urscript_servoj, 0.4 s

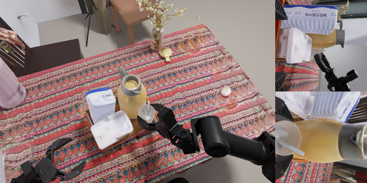R joints -15 -49 30 -135 -76 43 -46, 475 -106 135, 77 30 -57, 37 -93 1, 76. L joints -43 73 -78 -88 66 -31 -49, 426 198 138, 29 -94 -18, -95 -30 1, 107. Camera 222 31 925, 41 -16 -90, -37 -93 0
servoj([-0.2619, -0.8536, 0.5233, -2.3591, -1.3189, 0.7588, -0.7988]) # right
rq_move(76) # right
servoj([-0.7510, 1.2811, -1.3548, -1.5383, 1.1472, -0.5409, -0.8588]) # left
rq_move(1) # left

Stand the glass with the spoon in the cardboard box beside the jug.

servoj([-0.2182, -0.8496, 0.5598, -2.3264, -1.2305, 0.7098, -0.7468]) # right
rq_move(136) # right
rq_move(0) # left
